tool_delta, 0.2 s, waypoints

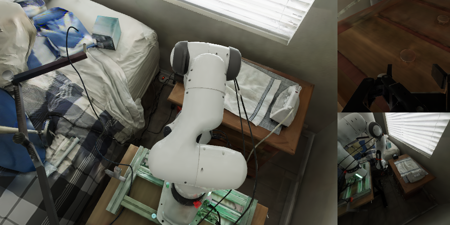R 249 1293 510, 72 66 23, -69 64 33, 67. Camera 1433, 1 89 45, 100 -1 0

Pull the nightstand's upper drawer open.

R497507534500493500501
